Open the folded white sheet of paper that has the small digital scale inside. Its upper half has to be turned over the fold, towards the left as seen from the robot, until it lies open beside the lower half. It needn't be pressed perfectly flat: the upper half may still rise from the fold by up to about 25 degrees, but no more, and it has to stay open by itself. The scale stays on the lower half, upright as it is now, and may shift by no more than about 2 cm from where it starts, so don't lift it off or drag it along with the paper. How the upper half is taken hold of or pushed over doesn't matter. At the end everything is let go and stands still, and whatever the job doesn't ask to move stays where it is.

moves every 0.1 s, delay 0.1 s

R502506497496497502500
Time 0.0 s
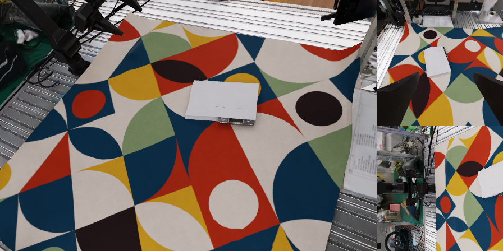C557 R444602391568565466457498410087

R504513494492493503500
R508522490486488505500
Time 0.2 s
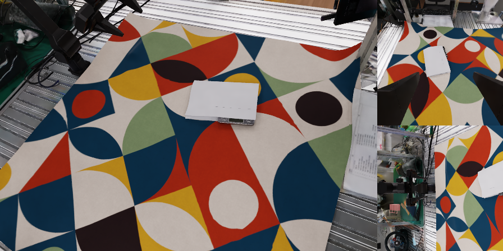C557 R444604390568565465459495409087

R509528486482485507500
R512536485478481509500
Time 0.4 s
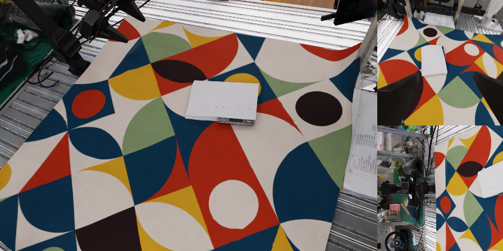C557 R446609388569564465468484407087

R513539482475479510500
R515543481473476511500
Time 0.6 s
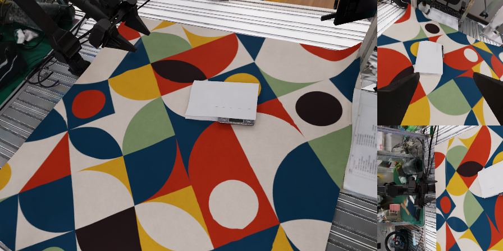C557 R448618384570563465487464408087

R515544479471475512500
R515545479471475512500
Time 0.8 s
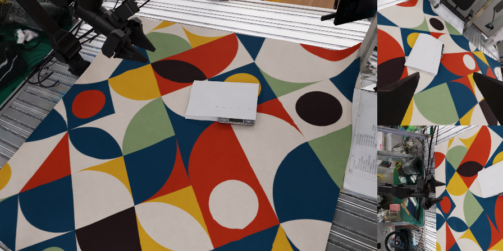C557 R451627379571562467507447416087

R516544480471475511500
R515542481473476511500
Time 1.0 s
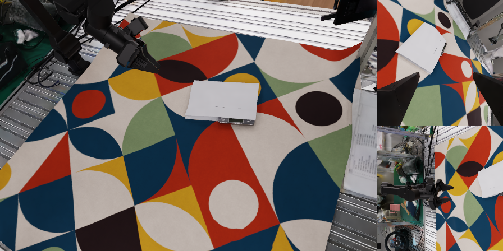C557 R454636375572561468525433430087

R514541481474478510500
R513535483477481509500
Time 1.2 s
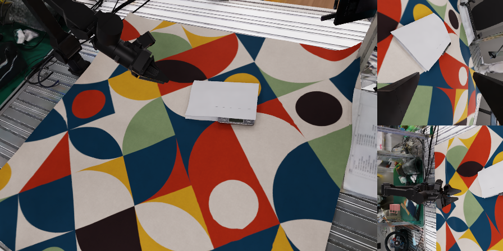C557 R457645371573561469541425448087

R511532486480482508500
R508522489485487506500
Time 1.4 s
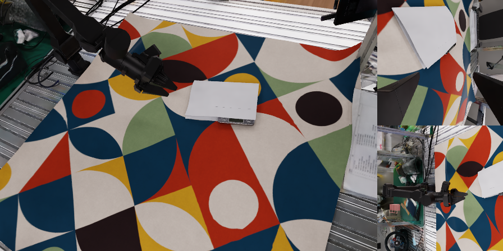C557 R459652369573561471551422465087

R506515492489491504500
R503507496495496501500
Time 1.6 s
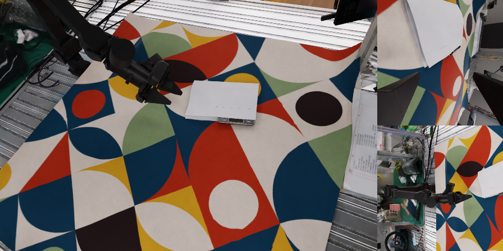C557 R460655367574561471555421473087

R501502499
hold
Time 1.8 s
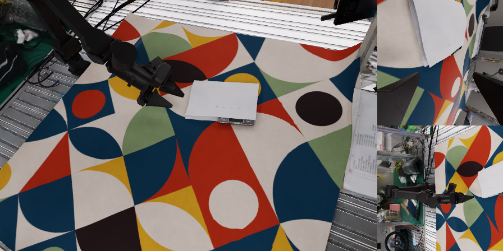C557 R461656366574561471556421477087

hold
hold
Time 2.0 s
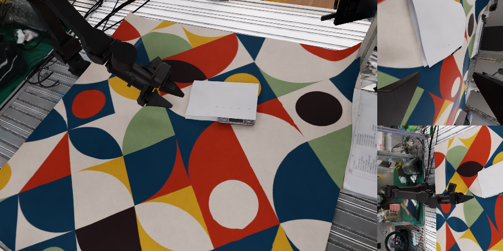C557 R461656367574561471556421476087

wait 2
R504503498
R509507497500499500500
R514512496
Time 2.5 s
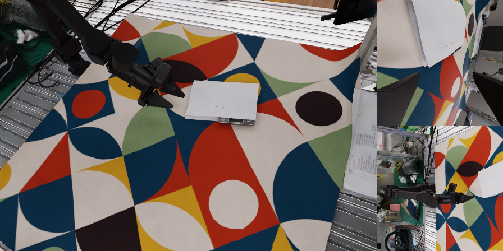C557 R461657366574561471556421476087

R518514496500498500500
R518511496
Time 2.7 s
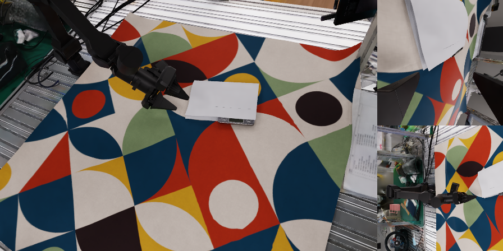C557 R466660365574561472557421477087

R516506496
R515502497
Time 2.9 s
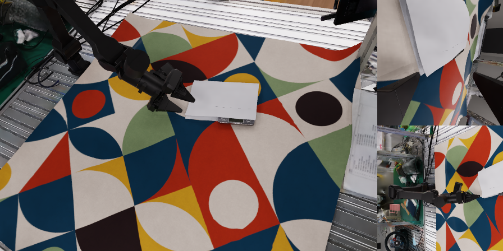C557 R469661364575561473556421478087

R515502497500499501500
R511498497
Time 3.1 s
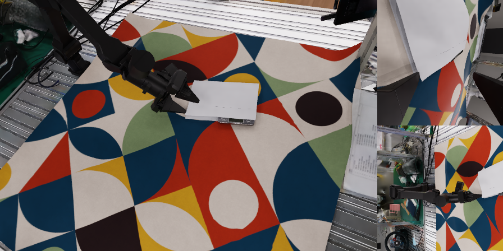C557 R472662364575561473557421478087

R507495498
R504487501
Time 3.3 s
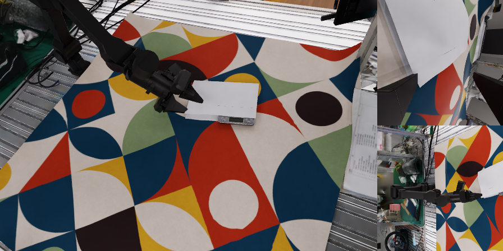C557 R473661364574561474557421478087

R503479503
R504469512499498500500
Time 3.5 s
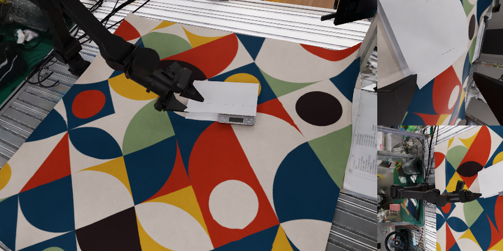C557 R474657364574562474558421478087

R505463521499496500500
R507461531500495500500
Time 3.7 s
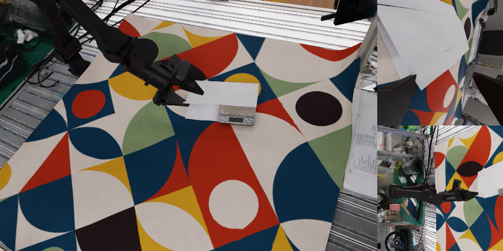C557 R475650368575561475558421480087

R508462536500495500500
R509469543500495500500
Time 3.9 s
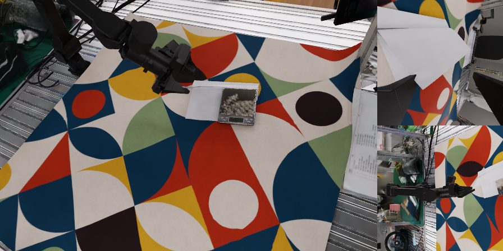C557 R476644373576561478559421482087

R510475547500495500500
R511487551500495500500
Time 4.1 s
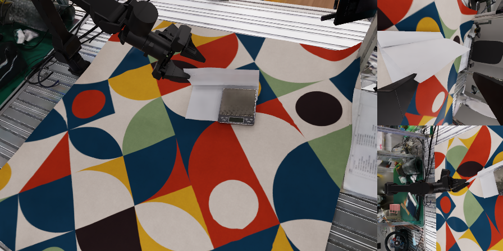C557 R479637384577561481559421484087

R512496554500496500500
R512507554
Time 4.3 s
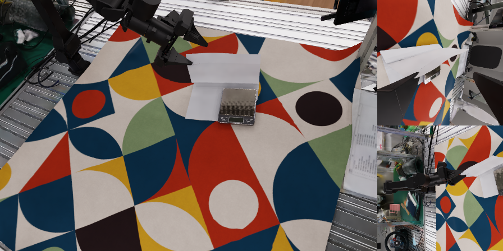C557 R482636395577561483560421487087

R511515552500498500500
R507521546
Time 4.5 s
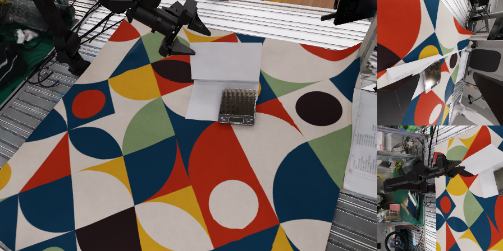C557 R484638405578561484560421488087

R505525540500498500500
R497514530
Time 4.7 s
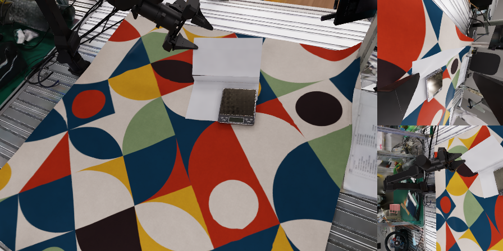C557 R485643414578561485560421489087

R490503522
R484490514
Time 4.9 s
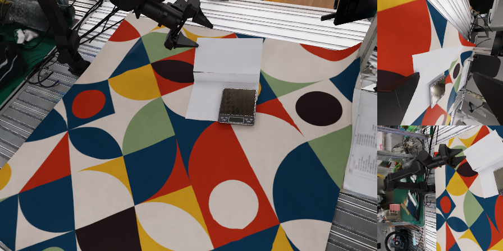C557 R483643418578561486560421489087

R480484510
R482482504
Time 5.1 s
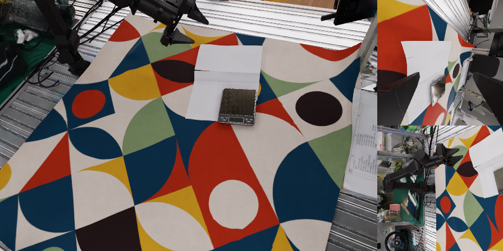C557 R479640420578561485560421489087

R485484502
R492492500
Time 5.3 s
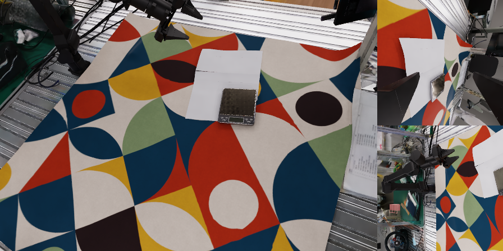C557 R476637421578561485560420489087

R498497500
hold
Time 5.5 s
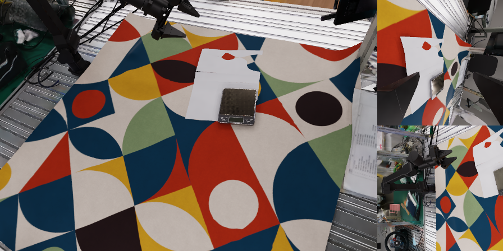C557 R476636421578561485560421489087

hold
hold
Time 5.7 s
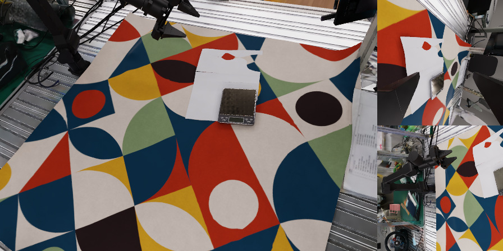C557 R476636421578561485560420489087

hold
hold
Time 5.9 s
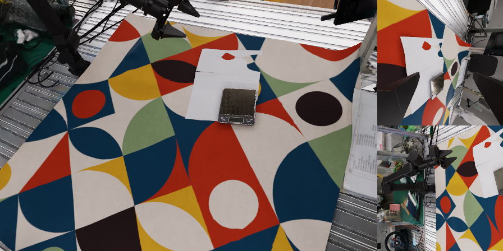C557 R476636421578561485560421489087

hold
hold
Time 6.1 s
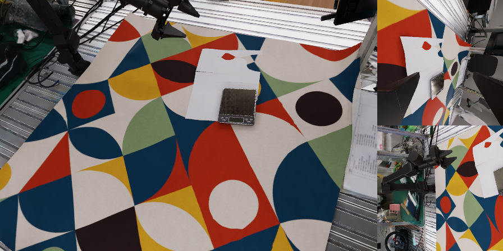C557 R476636421578561485560421489087

hold
hold
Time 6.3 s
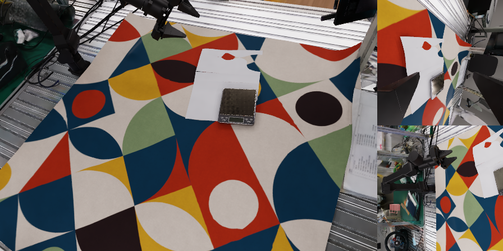C557 R476636421578561485560421489087

hold
hold
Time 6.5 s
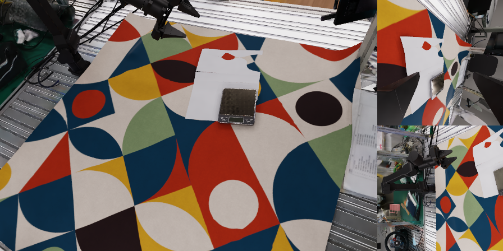C557 R476636421578561485560421489087

hold
hold
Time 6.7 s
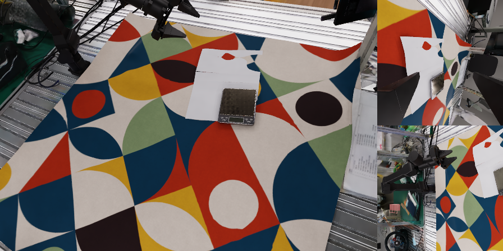C557 R476636421578561485560421489087

done
